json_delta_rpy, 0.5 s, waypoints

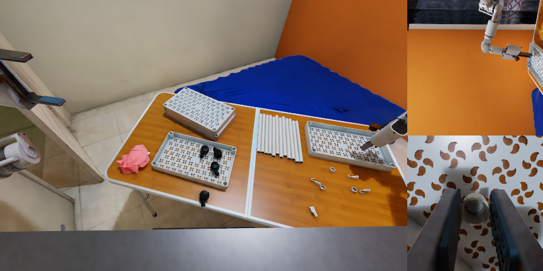R 488 -686 67, 15 0 -99, 52 -85 8, 17. L 376 326 462, -22 -98 -1, 0 1 -100, 94. Base. Camera 61 0 668, 64 -1 -77, -1 -100 0

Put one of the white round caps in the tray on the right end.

{"right": {"position": {"x": 1.8, "y": -1.1, "z": -20.3}, "rotation": {"roll": 0.1, "pitch": -0.3, "yaw": -0.2}, "grip": 0.00}, "left": {"position": {"x": 0.0, "y": 0.1, "z": 0.0}}}
